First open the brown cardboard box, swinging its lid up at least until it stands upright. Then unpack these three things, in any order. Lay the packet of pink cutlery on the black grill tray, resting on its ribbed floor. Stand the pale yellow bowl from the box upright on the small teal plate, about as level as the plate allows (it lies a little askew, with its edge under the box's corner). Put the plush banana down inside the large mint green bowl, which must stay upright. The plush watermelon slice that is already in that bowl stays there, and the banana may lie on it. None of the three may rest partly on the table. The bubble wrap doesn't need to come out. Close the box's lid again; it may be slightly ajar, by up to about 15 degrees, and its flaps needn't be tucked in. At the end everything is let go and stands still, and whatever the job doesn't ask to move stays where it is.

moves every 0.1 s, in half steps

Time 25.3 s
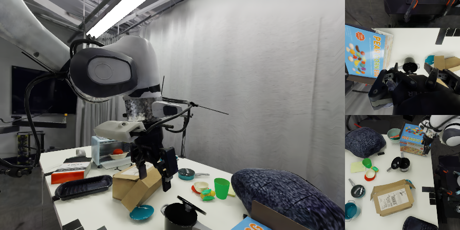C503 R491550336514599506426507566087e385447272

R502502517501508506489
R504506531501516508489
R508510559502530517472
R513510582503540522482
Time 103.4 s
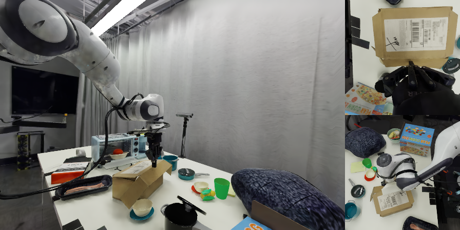C503 R480570420501600496541503591006e419461327

R498384503505498504540
R497384500505498504540
R496402499504498505540
R497424500504498505540
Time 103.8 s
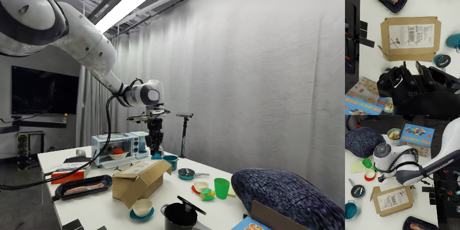C503 R480554420501600497541502591043e417457323

R497454500502498504540
R498478503502498504540
R498492503502498504531
R498498503502498504522
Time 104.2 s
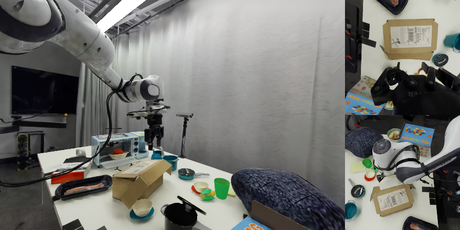C503 R480550420501600497541502591079e416457322

R498498503502498504513
R498498503
R499496504
R500496503
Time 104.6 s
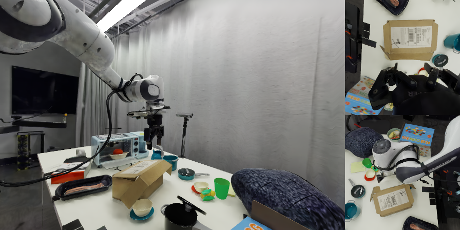C503 R480550420501600498541502591088e416457322

R500496503
R500498503
hold
hold
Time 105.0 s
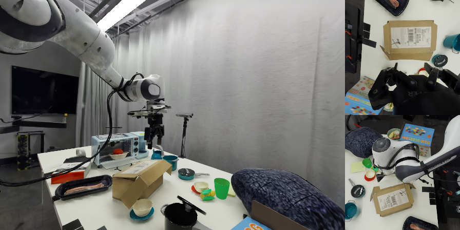C503 R480550420500600498540502591088e417457321

hold
hold
hold
hold
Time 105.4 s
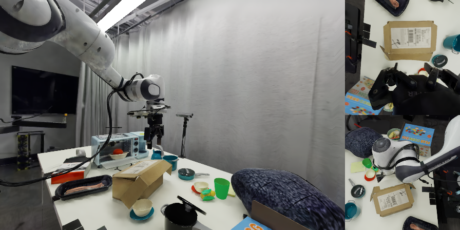C503 R480550421500600498540502592088e417457321

hold
hold
hold
hold
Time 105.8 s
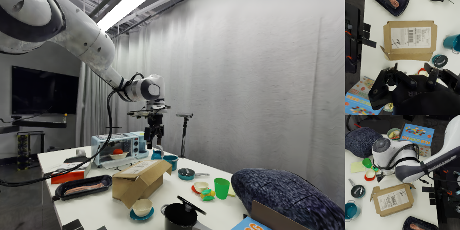C503 R480550421500600498540502592088e417457321

hold
hold
hold
hold
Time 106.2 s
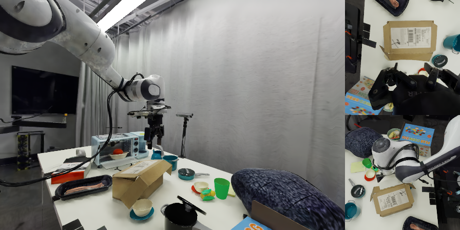C503 R480550421500600498540502592088e417457322

hold
hold
hold
hold
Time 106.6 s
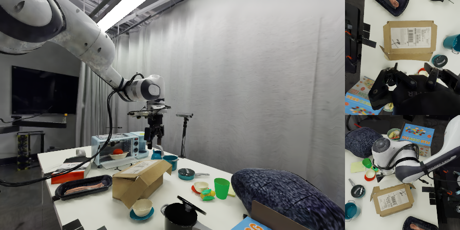C503 R480550421500600498540502592088e417457322

done
